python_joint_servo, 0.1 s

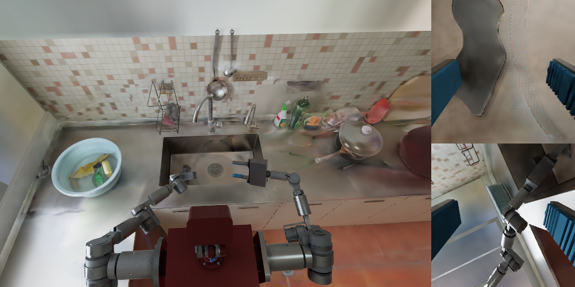R joints 127 -79 78 65 -91 68 40, 457 -143 345, 31 93 -21, -44 -5 -89, 74. L joints -124 -102 145 -36 -7 40 -57, 571 129 49, 45 -19 -87, 2 -97 22, 74. Camera -97 -2 1413, 56 -3 -83, -5 -100 1
right.servo_j([2.222, -1.378, 1.355, 1.130, -1.586, 1.187, 0.692])
right.gripper.move(0.074)
left.servo_j([-2.159, -1.781, 2.525, -0.623, -0.125, 0.702, -0.996])
left.gripper.move(0.074)

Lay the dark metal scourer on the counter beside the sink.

left.servo_j([-2.164, -1.759, 2.543, -0.639, -0.166, 0.720, -0.905])
